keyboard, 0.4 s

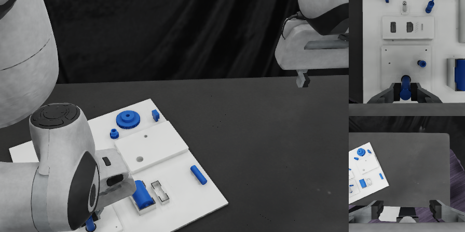R 258 391 487, -2 100 3, 100 2 7, 78. L -168 655 383, 0 100 0, 88 0 48, 15. Camera 706, 0 70 71, 100 0 0

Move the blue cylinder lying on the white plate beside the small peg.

L> f3 z14
